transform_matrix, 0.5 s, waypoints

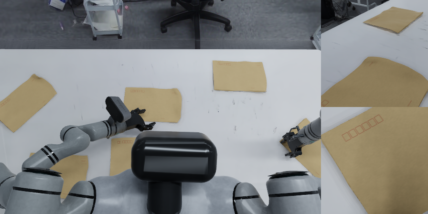R 243 -478 17, 3 1 -100, -99 -16 -3, 47. L 347 66 50, 47 -63 -61, -80 -59 -1, 64. Camera -49 7 944, 45 1 -89, 1 -100 0
right matrix: 0.156 -0.987 0.025 0.243 -0.988 -0.156 0.011 -0.478 -0.007 -0.027 -1.000 0.017; gripper: 0.047
left matrix: 0.357 -0.805 0.474 0.347 -0.500 -0.593 -0.631 0.066 0.789 -0.012 -0.614 0.050; gripper: 0.064

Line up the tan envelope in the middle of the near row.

right matrix: 0.158 -0.987 0.025 0.243 -0.987 -0.158 0.011 -0.478 -0.007 -0.026 -1.000 0.012; gripper: 0.046
left matrix: 0.293 -0.871 0.395 0.288 -0.530 -0.492 -0.690 0.106 0.796 -0.007 -0.606 0.048
